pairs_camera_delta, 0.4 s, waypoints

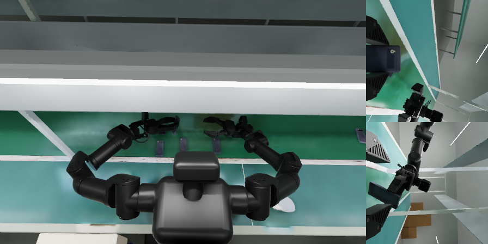R 123 24 1175, -99 -8 -11, 1 -83 56, 71. L -46 1 1225, 89 -18 42, 44 54 -72, 47. Camera 1219, 1 -56 -83

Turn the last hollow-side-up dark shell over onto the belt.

R: position x=+1 y=+0 z=+0 rotation rx=-0.3 ry=+0.6 rz=+0.0 grip=+1 | L: position x=-73 y=+24 z=+62 rotation rx=-17.8 ry=-25.3 rz=-4.7 grip=-17
